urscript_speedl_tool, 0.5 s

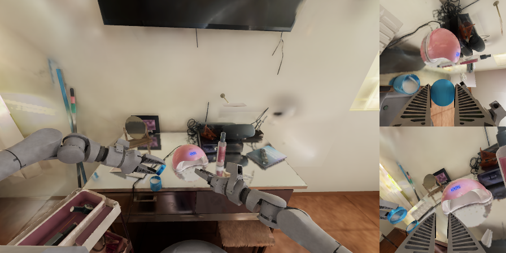R 48 523 563, -62 24 75, 73 51 45, 27. L -145 485 549, 70 60 39, 64 -77 4, 57. Base. Camera 626, 0 45 89, 100 0 0

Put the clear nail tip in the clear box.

speedl(in_tool([-0.035, 0.055, -0.023, -0.72, -0.04, -0.10]), a=5) # right
rq_move(196) # right
speedl(in_tool([0.017, -0.041, 0.002, 0.48, 0.05, 0.51]), a=5) # left
rq_move(158) # left
set_base([0.000, 0.000, 0.000])
